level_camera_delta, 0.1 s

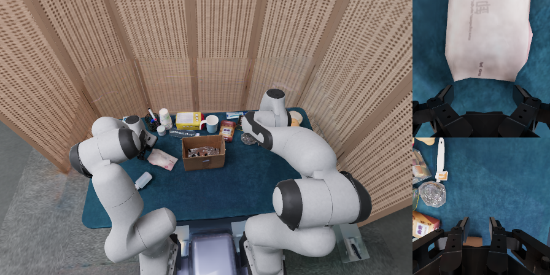R 259 958 629, 0 100 0, 9 0 -100, 30. L -371 1206 703, 0 100 0, -35 0 -94, 85. Camera 1224, -1 83 56, 100 1 0

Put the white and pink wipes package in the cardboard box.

R500500500500500500499 L507502498500500500501
